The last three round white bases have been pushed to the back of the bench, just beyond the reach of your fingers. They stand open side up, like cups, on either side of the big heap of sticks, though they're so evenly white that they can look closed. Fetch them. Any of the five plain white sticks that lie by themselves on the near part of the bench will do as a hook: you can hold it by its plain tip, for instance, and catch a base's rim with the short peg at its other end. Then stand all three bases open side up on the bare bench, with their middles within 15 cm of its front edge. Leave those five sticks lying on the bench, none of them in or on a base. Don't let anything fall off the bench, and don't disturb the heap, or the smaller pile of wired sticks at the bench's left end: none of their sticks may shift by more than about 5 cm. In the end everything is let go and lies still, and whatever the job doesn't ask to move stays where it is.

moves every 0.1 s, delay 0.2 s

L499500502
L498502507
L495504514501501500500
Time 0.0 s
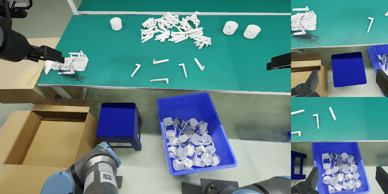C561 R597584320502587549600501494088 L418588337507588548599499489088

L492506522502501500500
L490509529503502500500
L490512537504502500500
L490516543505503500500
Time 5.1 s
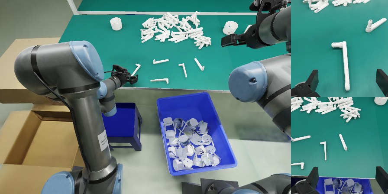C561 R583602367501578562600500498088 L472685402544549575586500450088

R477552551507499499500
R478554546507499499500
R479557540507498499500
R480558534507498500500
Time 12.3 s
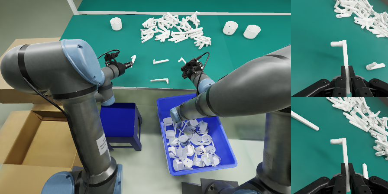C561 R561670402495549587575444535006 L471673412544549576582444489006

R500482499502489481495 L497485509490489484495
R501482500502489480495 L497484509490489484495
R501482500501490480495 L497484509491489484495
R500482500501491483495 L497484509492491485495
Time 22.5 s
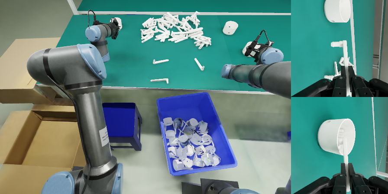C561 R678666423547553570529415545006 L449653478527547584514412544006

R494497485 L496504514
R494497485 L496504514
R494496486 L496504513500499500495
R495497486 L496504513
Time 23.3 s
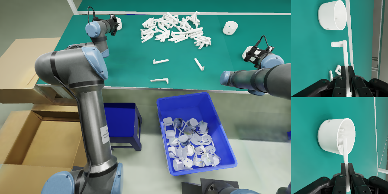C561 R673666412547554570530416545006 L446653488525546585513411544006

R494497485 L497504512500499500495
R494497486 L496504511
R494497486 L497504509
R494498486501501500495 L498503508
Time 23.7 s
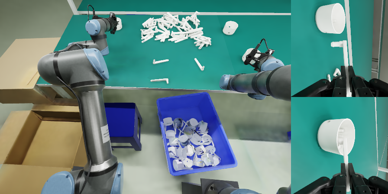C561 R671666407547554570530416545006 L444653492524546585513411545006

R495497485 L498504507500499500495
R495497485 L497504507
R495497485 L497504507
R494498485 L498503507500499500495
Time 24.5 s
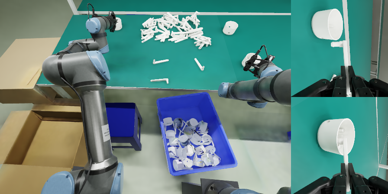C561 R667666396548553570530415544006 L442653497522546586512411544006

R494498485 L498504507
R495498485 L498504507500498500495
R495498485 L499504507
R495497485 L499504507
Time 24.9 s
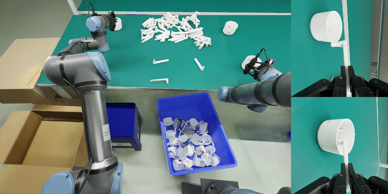C561 R665665390548553570530415544006 L441653499522546586511411545006

R494497486 L499504507
R494498485500501500495 L498504507499499500495
R494498485 L498504508
R494498485 L497504509
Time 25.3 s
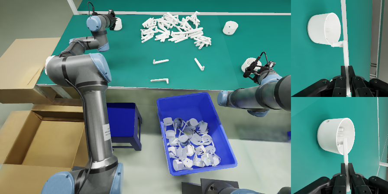C561 R663665385548553570530415544006 L441653502521546587511411544006

R494497485 L498504509500499500495
R494498485 L498504509
R495498486 L498504508
R495498487 L499504507500499500495
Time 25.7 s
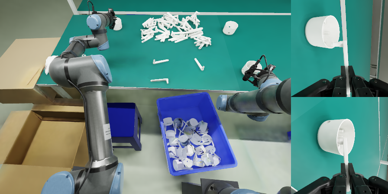C561 R661665379548554569530416544006 L440653505520546587510411545006

R495498486 L499504506500498500495
R494498485501501500495 L499504506
R495498488 L500504505500498500495
R499493497 L500504504
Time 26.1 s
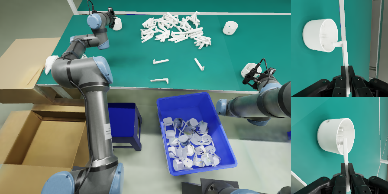C561 R659665374548554569531416544006 L439653508518545587509411544006

R502490504 L500504503
R503490506 L500504502
R502490504 L500504501
R501489502 L500504501
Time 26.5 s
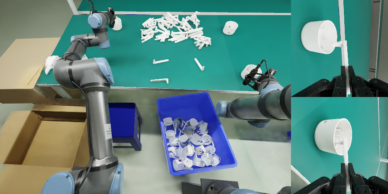C561 R658664373549553569531415543006 L438653509517545588509411544006

R501488502 L500504502499499500495
R501489502 L500504502
R501489502 L500504502
R501490501 L501504501
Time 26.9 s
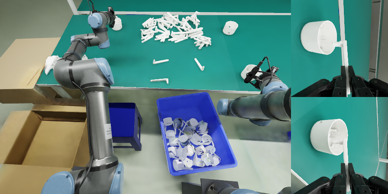C561 R658661373549553569531415543006 L438653510516545588508411545006

R501491501 L501505501
R501492501 L501504501
R501492501 L501504501
R501493501 L500503501
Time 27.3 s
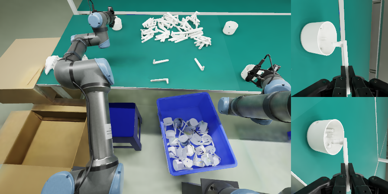C561 R659658374549553569531415543006 L438653510516546588508411545006

R501493501 L500502501
R501494501 L500501501500499500495
R501494501 L500500501
R501495501
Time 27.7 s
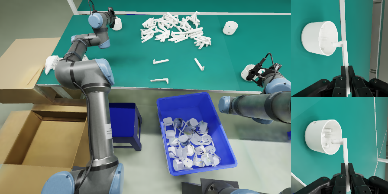C561 R659656374549553569531415543006 L438654510516546587508411545006

R501494501
R501495501 L499500501
R501495501
R501495501
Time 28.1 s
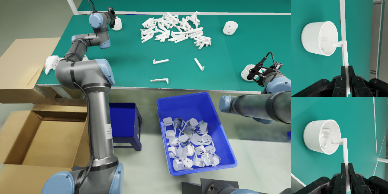C561 R659655374549553569531415543006 L438654510515546587508411545006

R501495501
R501495501
R501495501 L499500501
R501494501
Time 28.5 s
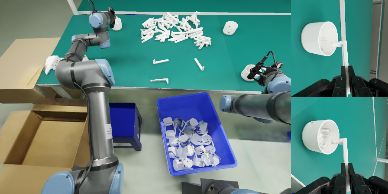C561 R659654374549553569531415543006 L438654511515546588508411545006

R501495501
R500495500
R500497500
R500497500
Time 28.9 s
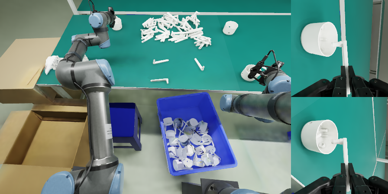C561 R659653374549553569531415543006 L438654511515546588508411545006

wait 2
R501499503
R501499512
R502498525
R503499538500499500495
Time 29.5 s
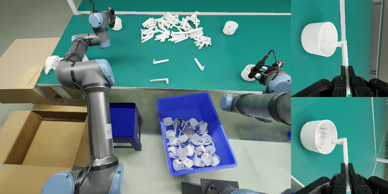C561 R659652375549553569531415543006 L438654511515546588508411545006

R504499549500498499495
R505500559501497499495
R505500567
R505500573501497500495
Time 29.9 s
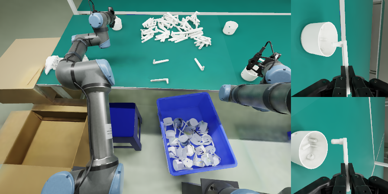C561 R660651389548552570530415543006 L438654511515546588508411545006

R504500577501497500495
R504501580501496499495
R504502580501497499495
R503503580501497499495
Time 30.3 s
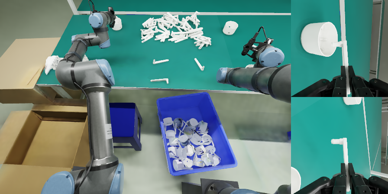C561 R662651416546551573528414543006 L438654511515546588508411545006

R502503577501497500495
R501504574501496499495
R500504569501496499495
R500505564501496499495
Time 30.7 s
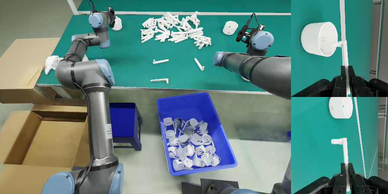C561 R663651445544549575525413542006 L438654511515546588508411545006

R499506557501497500495
R498505550501497499495
R497506543501497499495
R497506537501497499495
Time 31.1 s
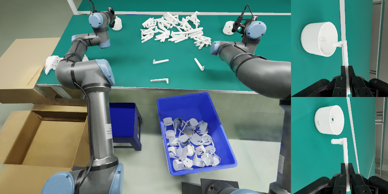C561 R663652468541548578522412542006 L438654511515546588508411545006

R497506531
R497505524501498500495
R498505518
R498504513
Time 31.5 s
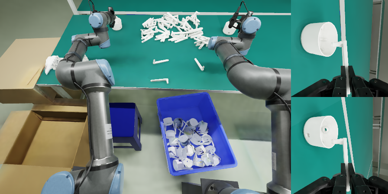C561 R662653481539546580520411541006 L438654511515546588508411545006

R500504508
R499503503
R500503501
R500502500
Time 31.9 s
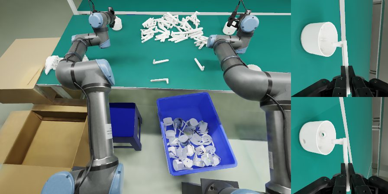C561 R661654485538546581520411541006 L438654511515546588508411545006

hold
hold
hold
hold
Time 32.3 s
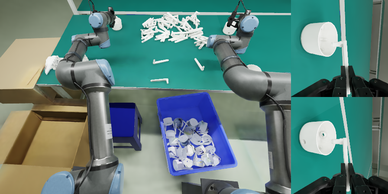C561 R661654485538546581520411541006 L438654511515546588508411545006

R500507501 L500505502
R501513503 L499510504
R501514504 L498512505
R501513503 L499513503
R500514501 L500515501
R500516500 L501517500
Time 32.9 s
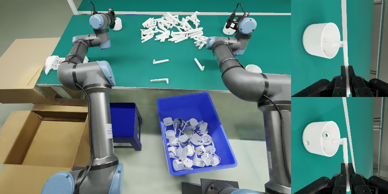C561 R661658486538546580520411541006 L437658512515546588508411545006

R500515500 L501516500
R500512500 L501512500
R498507495 L500507494
R496503489 L500504488
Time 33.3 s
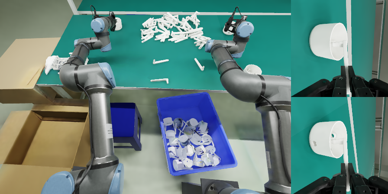C561 R661664486538546580520411541006 L437663512515546587508411545006

R495502486 L500502485
R495496487500499499495 L500496486
R495495486 L501495485500500500495
R494494485499499500495 L500495483
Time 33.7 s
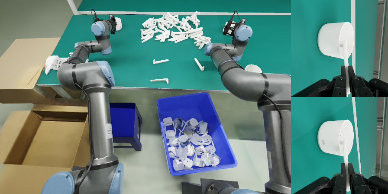C561 R660667483538546580520411542006 L437667508515546587508411546006

R494494485 L500494483499500500495
R494494485499500501495 L500494484498500500495
R494495485499500501495 L501494484
R494495485 L500495484499500501495
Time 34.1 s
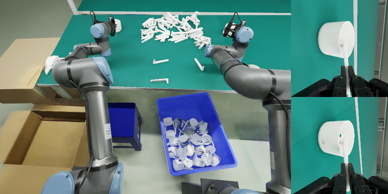C561 R659667477537548580520412543006 L437666502515548587508412547006

R495495488499500501495 L500495486
R495495488 L500494486499500501495
R495495487498500501495 L500495486
R494495485 L499495484498500500495
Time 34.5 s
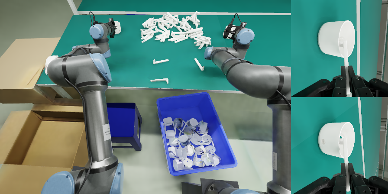C561 R657667472537550579521413545006 L437666497515549586508413549006

R494494485 L499495484
R494495485499500500495 L500494483498500500495
R495495484 L501495483
R494495484499500501495 L501495483499500501495
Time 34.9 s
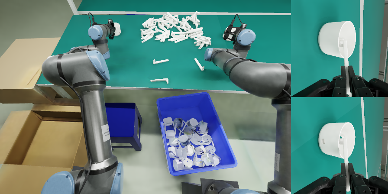C561 R655666467536551578522414547006 L437666491514551584508414551006

R495495487 L500495486
R495495488 L499495487
R495495488 L500495486
R495496486 L500496484
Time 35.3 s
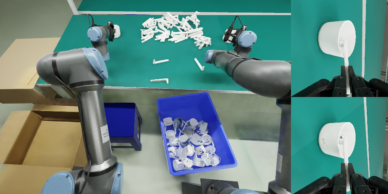C561 R653666461536553577522415548006 L437666486514553584509415552006

R495496486 L500496483
R495496486 L500496483
R494496486 L500496483
R494495486 L500496484
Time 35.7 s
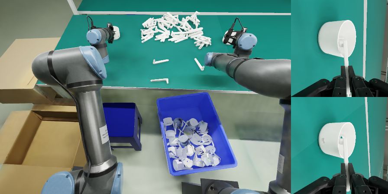C561 R651666456536553577522415548006 L437666480514553584509415552006

R495496486 L500496484
R495495487 L500496484
R495496486 L500496484
R494496486 L500496484
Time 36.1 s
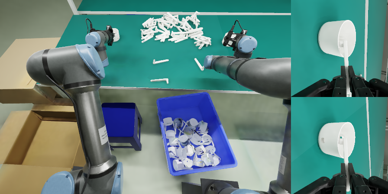C561 R650666451536553577522415548006 L436666474514553584509415552006

R495497485500499500495 L500496484
R495496486 L500496483
R495496486 L500496483
R495496486 L501496483
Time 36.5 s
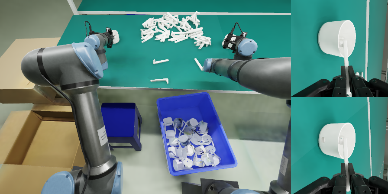C561 R648666446535553577522415548006 L436666468514553584509415552006

R495496487 L500496484
R495496486 L500496484
R495496486 L500496484
R494496486 L501496484
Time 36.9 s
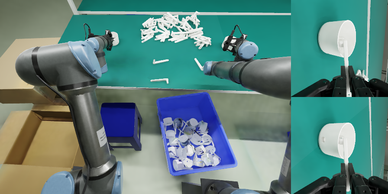C561 R646666441535553577522415549006 L436665462514553584509415552006

R495496486 L500496484
R495496486 L500497483
R495497485 L500497483
R495497487 L500497484
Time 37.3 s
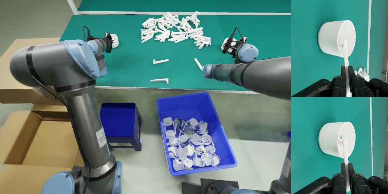C561 R644666435535553577522415549006 L436665456514553584509415552006

R495497486 L500496484
R495496486 L500496484
R494496485 L500496483
R494496486 L500497484
